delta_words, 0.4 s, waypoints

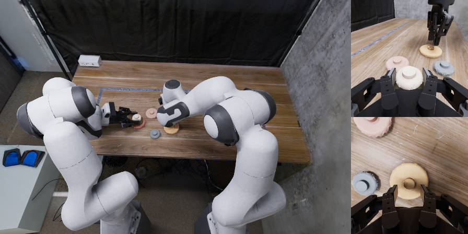R 2 1052 639, 0 100 -1, 91 0 42, 44. L -207 1048 672, 89 38 27, 29 -2 -96, 50. Camera 1114, 2 84 54, 100 -2 0

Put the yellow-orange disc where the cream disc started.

R left 1 down 3 away 3 cw 1 open 1 L right 1 up 1 tipaway 1 close 40
